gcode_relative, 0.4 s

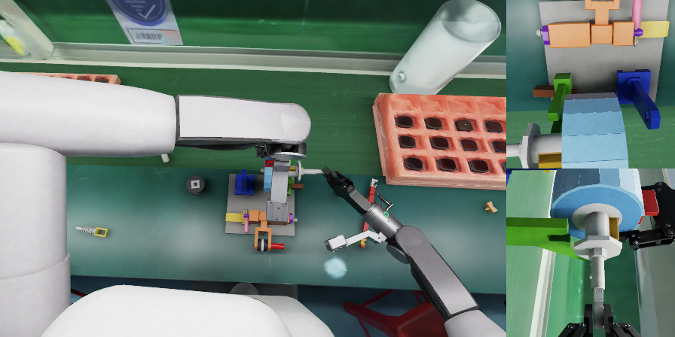R 373 -217 172, 71 70 0, 0 0 100, 10. L 403 -78 206, 26 -1 -97, 2 100 -1, 52. Camera 142 -32 841, 33 1 -94, 4 -100 0

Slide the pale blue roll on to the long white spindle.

T1 G91 G1 X0.1 Y5.6 Z-0.4 A0.0 B0.0 C0.0 S0.0
T2 G91 G1 X0.4 Y0.1 Z0.5 A0.1 B-0.1 C-0.1 S36.3
